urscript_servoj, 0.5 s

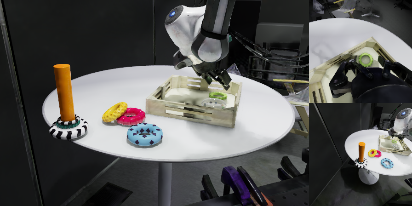R joints 9 44 -15 -104 -60 146 -55, 663 -151 53, 19 -64 -74, -96 -30 1, 80. Camera -159 380 366, 88 -30 -38, -32 -95 1
servoj([0.1545, 0.7739, -0.2538, -1.8163, -1.0458, 2.5537, -0.9602])
rq_move(22)

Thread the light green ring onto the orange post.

servoj([0.1501, 0.7945, -0.2574, -1.8035, -1.0528, 2.5687, -0.9596])
rq_move(23)
